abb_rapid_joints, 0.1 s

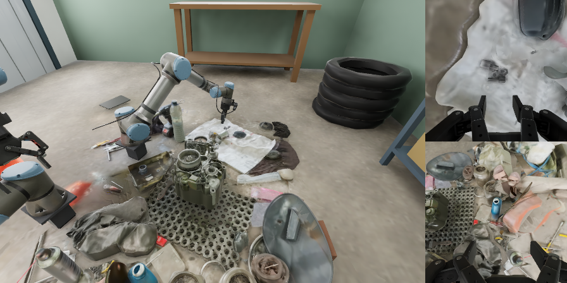R joints -73 -55 -112 -78 84 15, 374 -328 547, 47 1 -88, 0 -100 -1, 87. L joints -24 -138 -80 -60 93 53, 393 853 68, -7 -10 -99, 22 -97 9, 47. Camera 932 -418 926, -35 71 -61, 90 45 0
T_ROB_R: MoveAbsJ [-73.5,-54.6,-111.9,-77.7,84.0,15.3], vmax, fine, tool0;
T_ROB_R: g_MoveTo 87.0;
T_ROB_L: MoveAbsJ [-24.2,-138.2,-79.6,-59.5,92.7,53.5], vmax, fine, tool0;
T_ROB_L: g_MoveTo 46.9;

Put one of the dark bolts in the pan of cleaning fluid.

T_ROB_L: MoveAbsJ [-24.6,-139.4,-78.8,-59.2,92.7,53.1], vmax, fine, tool0;
T_ROB_L: g_MoveTo 46.5;
